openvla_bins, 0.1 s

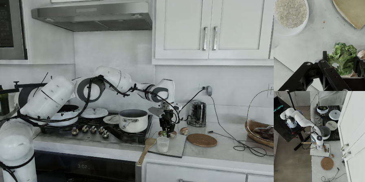R 184 272 1090, 0 98 18, -42 -16 90, 40. Camera 498, 1 -99 -16

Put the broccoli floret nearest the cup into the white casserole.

121 109 127 128 116 126 0
